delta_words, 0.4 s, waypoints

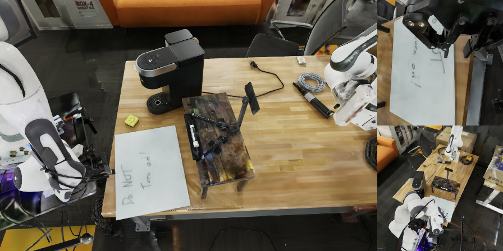R -340 920 353, 49 80 35, -81 57 -16, 37. Camera 952, 0 84 55, 100 0 0

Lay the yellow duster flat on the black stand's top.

R right 14 up 57 away 13 tipnear 1 tipleft 8 open 41
